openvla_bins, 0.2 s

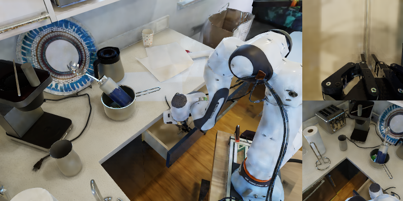R 179 168 1187, 17 48 86, 70 56 -45, 19. Camera 824, 0 -69 -72

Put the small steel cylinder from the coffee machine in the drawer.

128 128 128 128 128 128 54
